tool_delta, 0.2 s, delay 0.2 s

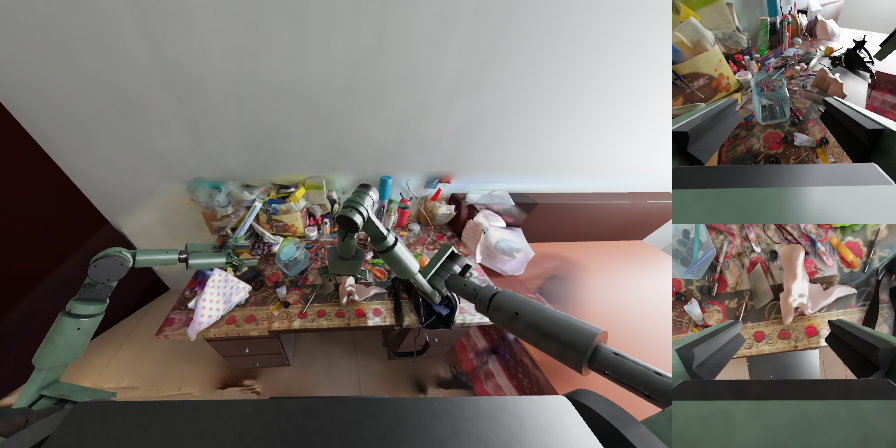R 38 550 388, 2 97 26, 100 0 -7, 75. L -290 518 474, 71 48 51, 59 -1 -81, 75. Base. Camera 733, 1 62 79, 100 -2 0

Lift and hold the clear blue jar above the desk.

R500500500500500500500 L500500500500500500500 B520503500
